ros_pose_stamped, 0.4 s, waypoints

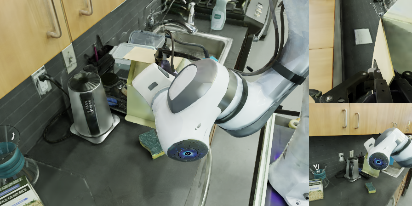R 443 -27 408, 47 -88 -11, 1 13 -99, 3. Camera 241 528 801, 26 -67 -69, -93 -36 0
pose: {position: {x: 0.4429, y: -0.0272, z: 0.4075}, orientation: {x: -0.155, y: 0.728, z: -0.642, w: 0.184}}
gripper: {position: 0.0030}

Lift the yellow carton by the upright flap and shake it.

pose: {position: {x: 0.4305, y: -0.0360, z: 0.4178}, orientation: {x: -0.160, y: 0.717, z: -0.656, w: 0.175}}
gripper: {position: 0.0000}
